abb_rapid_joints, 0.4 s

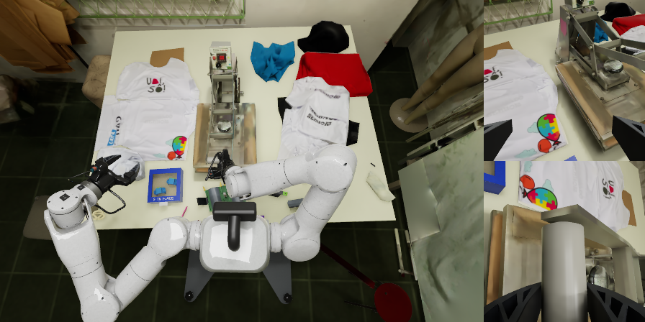R joints 53 -75 -31 -137 112 30 -32, 316 81 365, 59 42 -69, 77 -1 64, 30. L joints -9 50 -21 -123 -69 47 -56, 262 417 491, 78 -31 -55, -38 -93 -2, 90. Camera -15 -31 1343, 32 2 -95, 2 -100 -1
T_ROB_R: MoveAbsJ [53.4,-75.1,-30.6,-137.3,112.3,30.1,-32.2], vmax, fine, tool0;
T_ROB_R: g_MoveTo 30.0;
T_ROB_L: MoveAbsJ [-8.6,49.7,-20.6,-123.3,-69.2,47.5,-56.2], vmax, fine, tool0;
T_ROB_L: g_MoveTo 89.8;

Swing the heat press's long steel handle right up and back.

T_ROB_R: MoveAbsJ [62.5,-66.5,-27.7,-137.0,105.5,34.3,-23.3], vmax, fine, tool0;
T_ROB_R: g_MoveTo 27.9;
